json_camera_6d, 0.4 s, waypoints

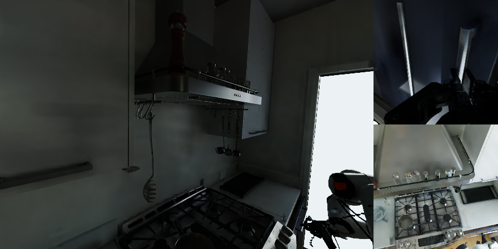R 811 710 1041, -40 48 78, -39 -86 33, 13. Camera 691, 3 -100 -8
{"arm": {"position": [0.811, 0.710, 1.041], "rotation": [-0.831, 0.168, -0.530, -0.385, -0.862, 0.331], "gripper": 0.013}}

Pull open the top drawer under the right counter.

{"arm": {"position": [0.857, 0.715, 0.996], "rotation": [-0.830, 0.168, -0.532, -0.387, -0.860, 0.332], "gripper": 0.000}}
